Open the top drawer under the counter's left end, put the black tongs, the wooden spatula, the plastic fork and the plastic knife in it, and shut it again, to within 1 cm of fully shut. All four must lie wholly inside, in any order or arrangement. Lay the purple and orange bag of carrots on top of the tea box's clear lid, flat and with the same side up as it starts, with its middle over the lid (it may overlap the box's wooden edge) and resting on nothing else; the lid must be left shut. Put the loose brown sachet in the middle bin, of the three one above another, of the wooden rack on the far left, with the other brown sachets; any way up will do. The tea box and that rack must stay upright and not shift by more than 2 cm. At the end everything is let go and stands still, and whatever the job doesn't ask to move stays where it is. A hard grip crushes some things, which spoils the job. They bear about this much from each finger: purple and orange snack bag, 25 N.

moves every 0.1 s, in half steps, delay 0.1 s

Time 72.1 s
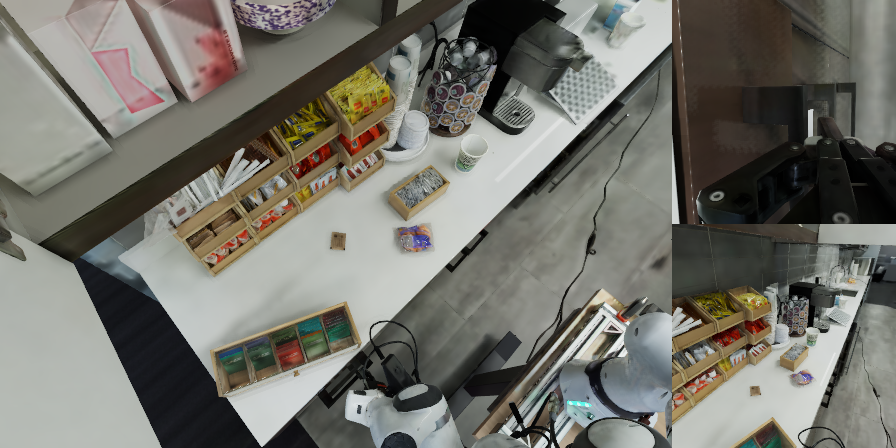C563 R522791272490589545559542431000e596644222

R448510510502490506500
R453510506502490506500
R458510501501490504500
R461510497501490504500
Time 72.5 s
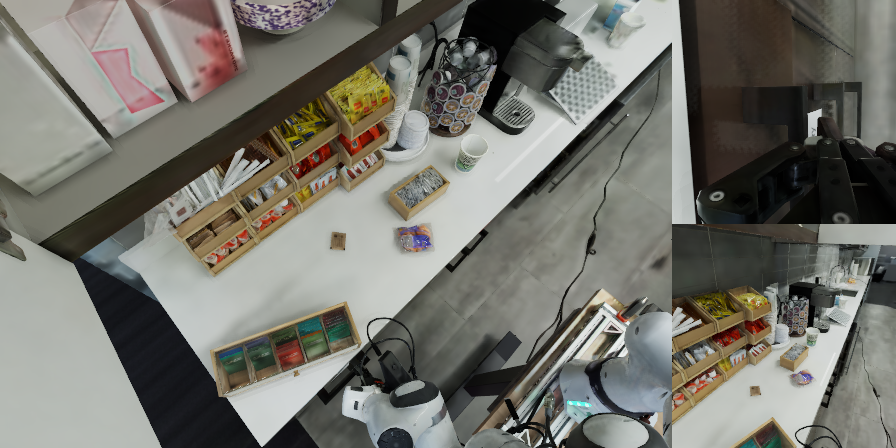C563 R521791273490588546559542431000e595645222

R463510497501490504500
R463510497501490504500
R465510498501490504500
R472508500501492504500
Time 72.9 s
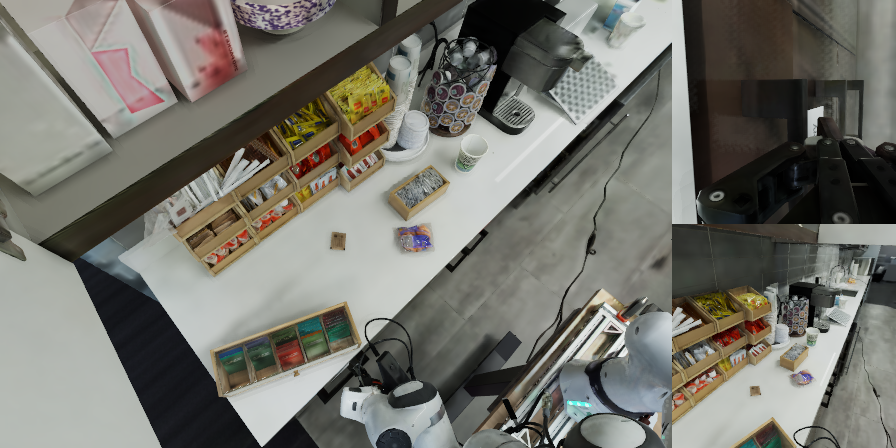C563 R518792273488588546560543433000e595646222

R482504502
R490500502
R498496501
R503494501
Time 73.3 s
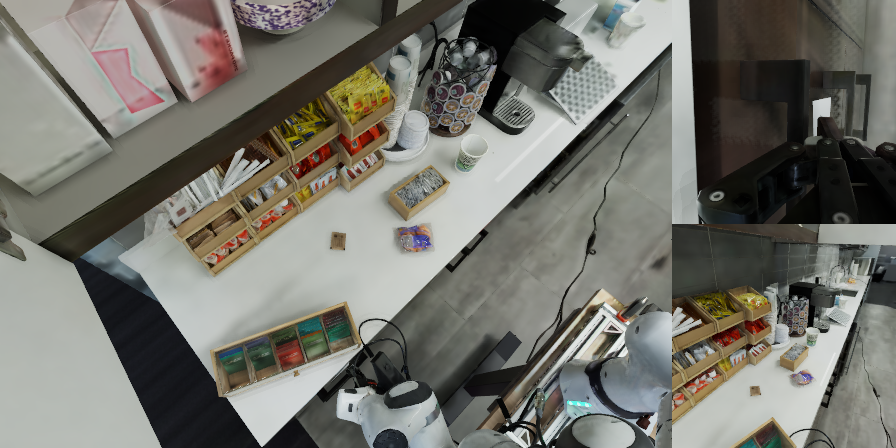C563 R516793273486588546561544435000e594649222

R504494501
R504494501
R504494501
R504494501
R504494501
R504494501
R504494501
R504494501
